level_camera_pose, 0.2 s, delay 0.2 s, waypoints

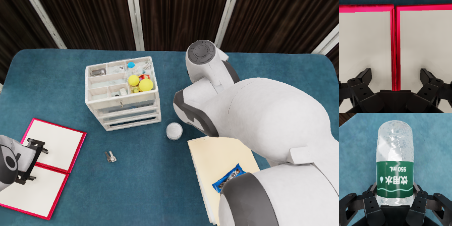R 141 792 416, 18 96 21, 75 1 -67, 56. L -451 843 133, 9 100 -3, -28 -1 -96, 84. Camera 857, 1 93 36, 100 -1 0
R535698354518596521575501433056 L387711283509600497472499404084

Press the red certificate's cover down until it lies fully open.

R535684352517597519576500435015 L386704284508600498474500403084
